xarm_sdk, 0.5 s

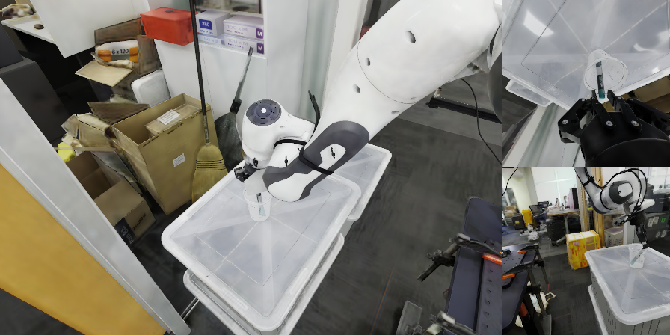R 728 -44 129, 26 -23 -94, 66 75 -1, 34. Camera 389 405 729, 45 -56 -70, -81 -58 -5
arm.set_servo_cartesian([728.3, -44.5, 128.9, -179.4, 20.2, 139.2])
arm.set_gripper_position(328)

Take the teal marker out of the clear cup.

arm.set_servo_cartesian([728.5, -44.2, 129.5, -179.5, 20.1, 139.3])
arm.set_gripper_position(0)
